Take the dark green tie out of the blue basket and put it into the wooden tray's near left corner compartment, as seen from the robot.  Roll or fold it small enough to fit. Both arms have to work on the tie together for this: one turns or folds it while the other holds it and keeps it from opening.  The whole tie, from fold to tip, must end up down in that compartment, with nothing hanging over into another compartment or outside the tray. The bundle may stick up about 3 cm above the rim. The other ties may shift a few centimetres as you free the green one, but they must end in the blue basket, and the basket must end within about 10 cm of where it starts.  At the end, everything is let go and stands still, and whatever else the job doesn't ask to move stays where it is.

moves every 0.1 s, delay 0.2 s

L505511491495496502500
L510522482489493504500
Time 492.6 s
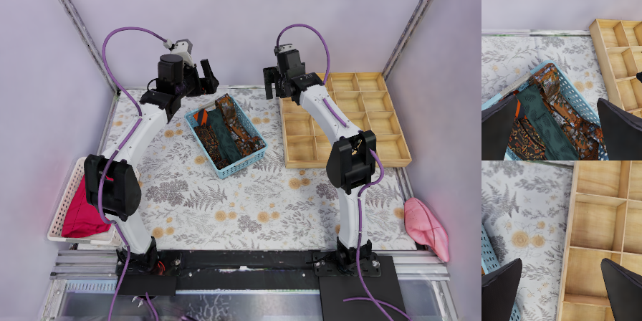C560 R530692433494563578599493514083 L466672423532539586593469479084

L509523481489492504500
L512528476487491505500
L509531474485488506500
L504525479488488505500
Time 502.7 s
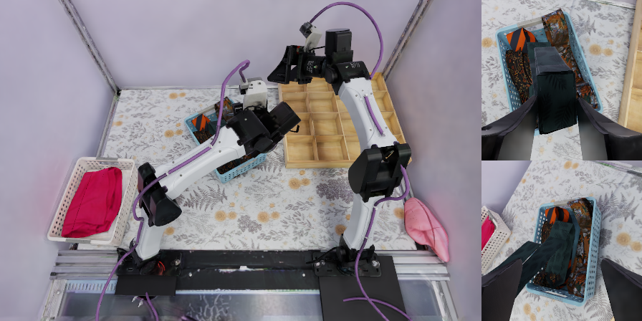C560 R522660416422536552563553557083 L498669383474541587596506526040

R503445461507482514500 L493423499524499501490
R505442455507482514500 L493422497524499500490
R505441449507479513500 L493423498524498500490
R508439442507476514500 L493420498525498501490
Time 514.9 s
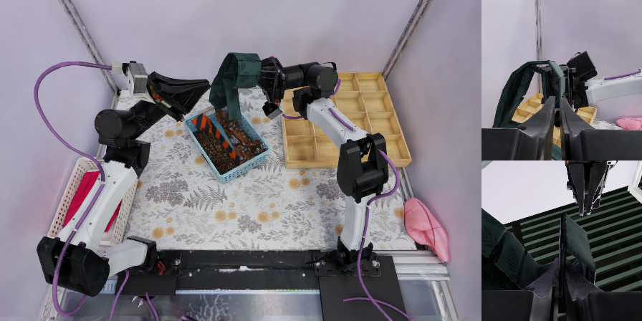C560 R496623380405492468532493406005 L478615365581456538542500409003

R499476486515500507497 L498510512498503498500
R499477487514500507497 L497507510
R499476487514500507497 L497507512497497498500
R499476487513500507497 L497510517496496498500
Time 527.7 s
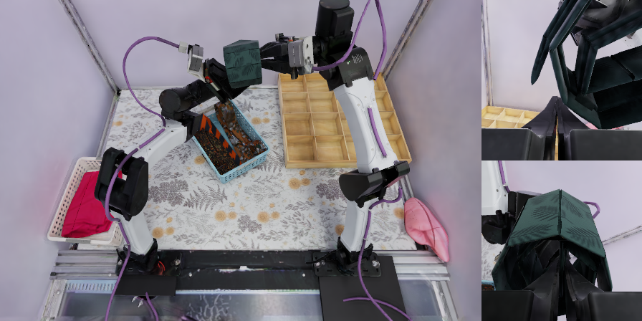C560 R496611375404500474485419556005 L505629384586451513510491401000

L468484471509487497500
L458484471509486498500
L454479476509490498500
L454477486508493498500
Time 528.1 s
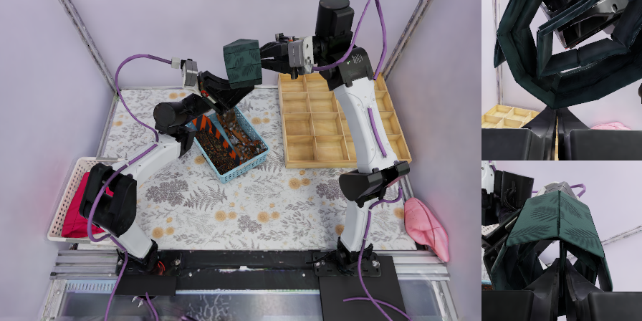C560 R496611375404500474485419556005 L502630376584449521520492402000

L459478494506497499500
L474487493505500500500
L480489487505503501500
L483487482506504501500
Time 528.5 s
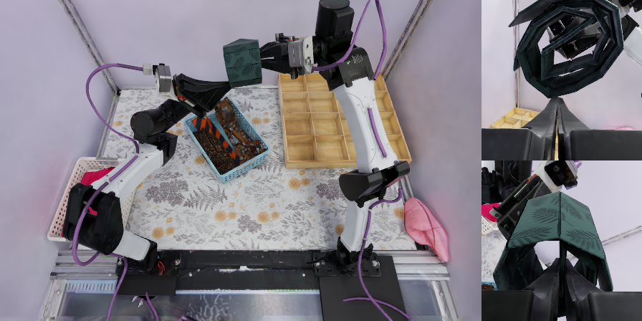C560 R496611375404500474485418556005 L489625375580447528530494405000

L481486481507504502500
L482485481508503502500
L485486481508504502500
L487487481508504502500
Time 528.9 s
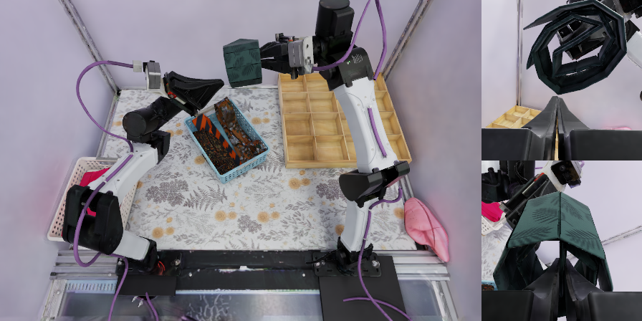C560 R496611375404500474485418556005 L484624375580447529529492405000

L488487482508503502500
L488487482508503502500
L489487482508503502500
L491487482508502502500
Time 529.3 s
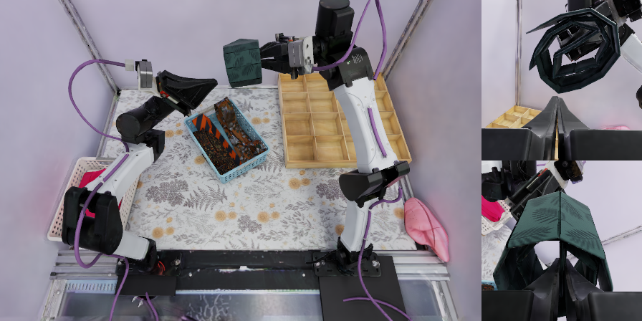C560 R496611375404500474485418556005 L481623374580447528528492404000

L494488483508502502500
L496488483508502502500
L496489484508502502500
L496490485508501502500
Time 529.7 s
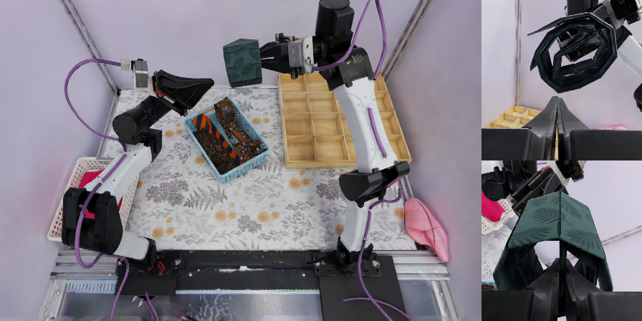C560 R496611375404500474485418556005 L479622374580446527527492404000

L496490485508501503500
L497491487508501502500
L499493490506501502500
L500496495503501501500
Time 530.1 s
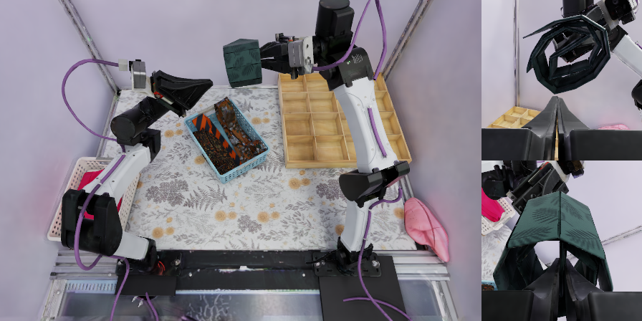C560 R496611375404500474485418556005 L478621372581446525526495404000

hold
L500498501
L500497502
L500497502
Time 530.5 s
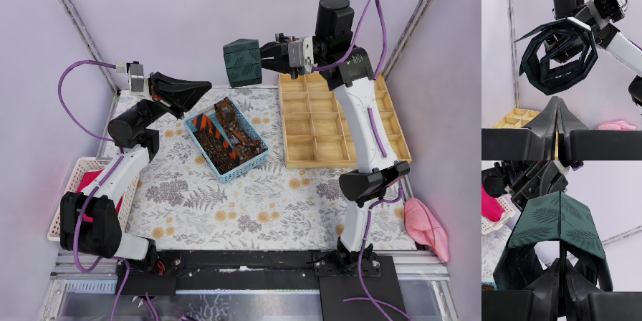C560 R496611375404500474485418556005 L478620370582447522525499403000

L500498502
L500501503
L500502503
L500502503
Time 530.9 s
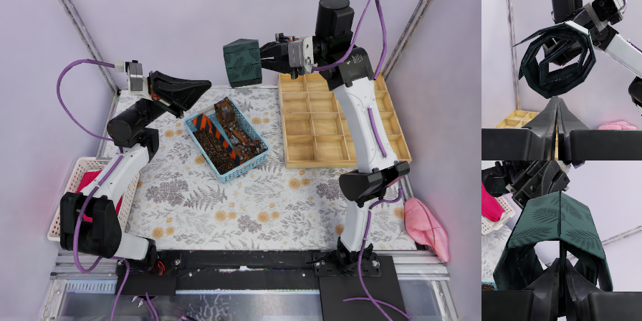C560 R496611375404500474485418556005 L478619369582446521525501403000

L500502503
L500502503
L500502503
L500502503
L500502503
L500502503
L500501502
L500501502
R501511511494505497497 L493504503497493504514
R501522522488510495497 L485508503494487509510
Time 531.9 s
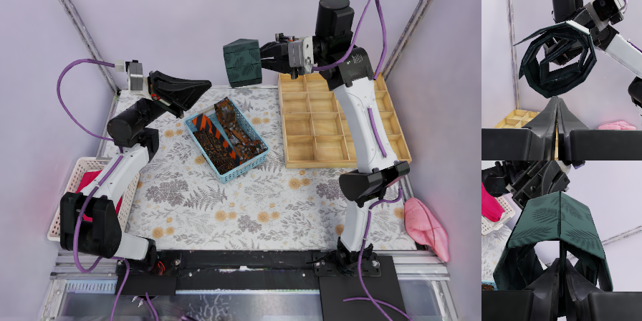C560 R496611375404500474485418556005 L478619369582447521525500403000

R500521521488510495497 L486506501495488509509
R500529528484513494497 L484509497495486512508
R502527531484515494497 L484517501494485515508
R503520524487512495497 L488522506492488513506
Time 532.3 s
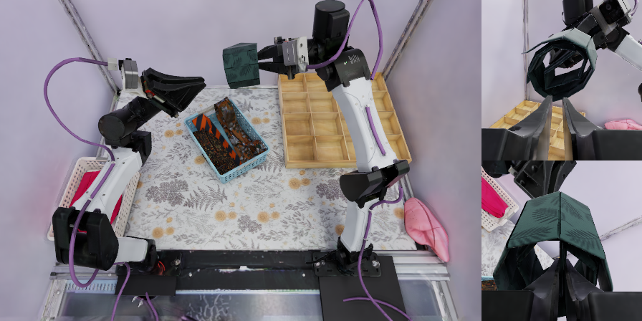C560 R495616379402502479485424563005 L474618370581451531534497406012

R505521526487513495497 L486525506491487515510
R506525530485515494497 L485526505491486517510
R505524526486512495497 L488522504492489514507
R507532529483514493497 L485515500494488515510
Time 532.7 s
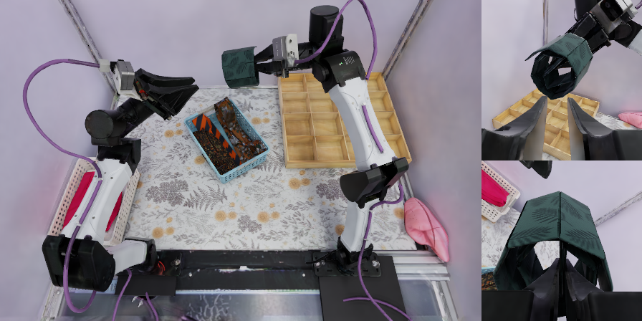C560 R495622386401505490489432573005 L470621370580462546547495412025

R507541533480515491497 L484511498495486516510
R506539529482513492497 L486508499497488514507
R508545532480514491497 L483509498496486515510
R510545531480515491497 L480511500495485516510
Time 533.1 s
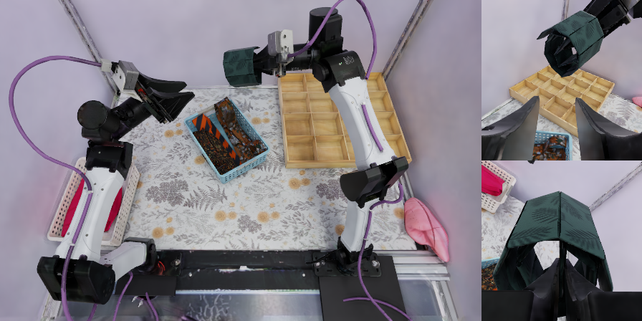C560 R496628391401511501495441581005 L465625371578477558558493419038

R509535524484512493497 L483510502496487513507
R511538525483514493497 L488507500499491509500
R513542526482515492497 L494505498501496506500
R511536522485513493497 L498501498503499504500
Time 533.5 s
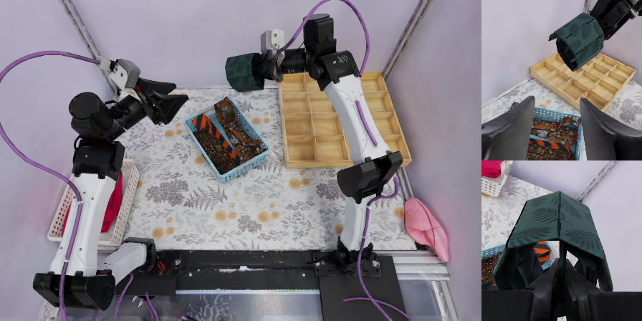C560 R498638397403520511501454589005 L461628372572490569569495428047

R514543523483514492497 L500496497504500503500
R515550523481515490497 L500493496506500502500
R513543519484512492497 L500492496505501502500
R516548519482513491497 L501492496505501501500
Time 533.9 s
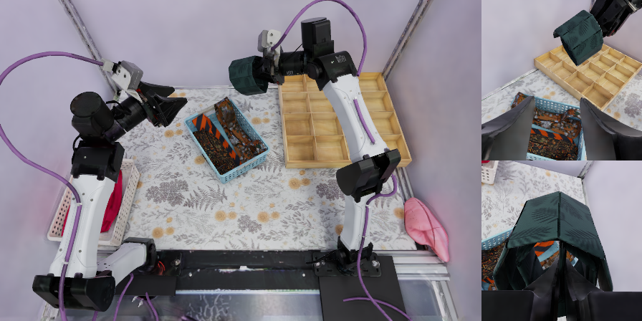C560 R501645402406528520509463593005 L459630372570495571571495430047

R518550519481515490497 L502494497503501500500
R515542516484512492497 L502495498
R518546515483514491497 L502495499
R520549514482515490497 L502496499
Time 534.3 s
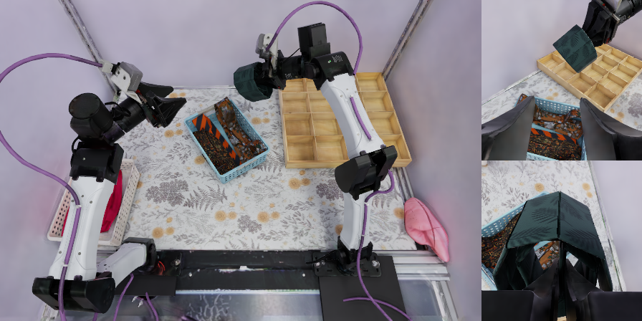C560 R505655406412539526517475595005 L459629371570494571571498430047

R518540512485512492497 L502496499
R521544511484513490497 L502497499
R523549510483514489497 L501498499
R519539508486512491497
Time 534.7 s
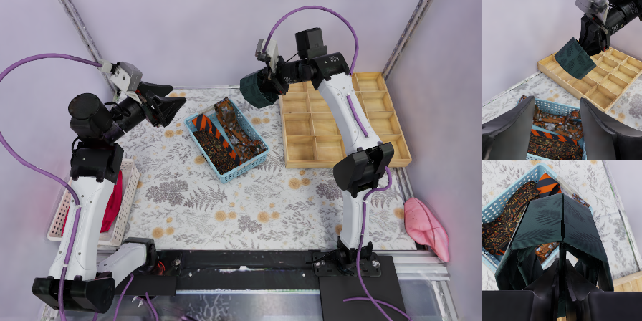C560 R509665408419551530526484595005 L459629371570493571571499430047

R522540506485513490497
R525544505484514488497
R521539505486512490497
R525542503485514489497
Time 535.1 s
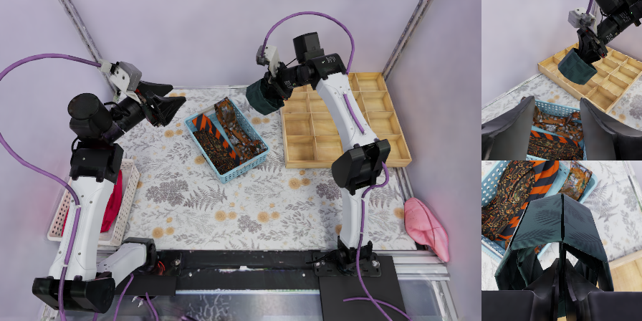C560 R514674409428562532535492593005 L459628371570492571571500430047

R528542501484515488497
R523533501487512490497
R527539498485513488497
R530543497484514486497
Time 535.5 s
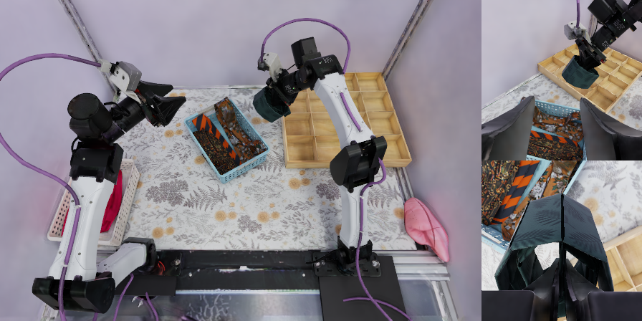C560 R520683409440573532544498590005 L459628371570492571571499430047

R524532498488511489497
R528533495487512488497
R532535493486513486497
R537539489483515483497
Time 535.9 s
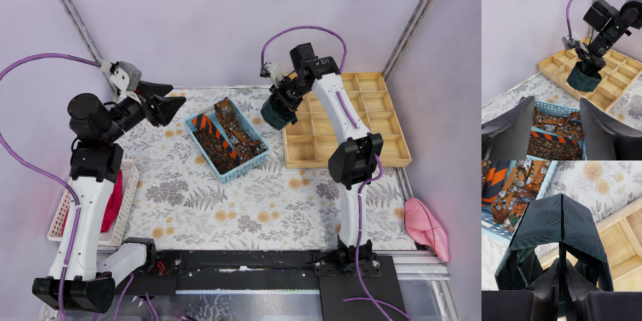C560 R527692408452583528553502585005 L459628371570492571571499430047

R541543486481516481497
R532535488485513485497
R531529487487511485497
R529523487488510486497
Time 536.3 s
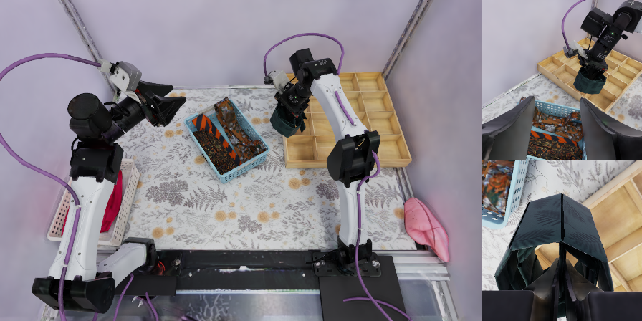C560 R535700405468592522562503578005 L459628371570492571571499430047

R529524486488510486497
R524523488489508489497
R521522489490508490497
R520520489490507491497
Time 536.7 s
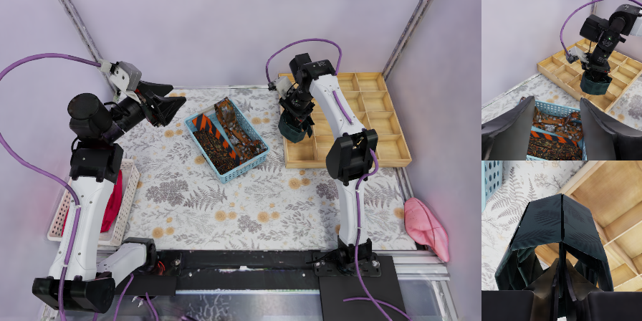C560 R542704403481597517568500573005 L459628371570492571571499430047

R519521489490507492497
R518521489490506492497
R517520490491506493497
R516518489491506493497
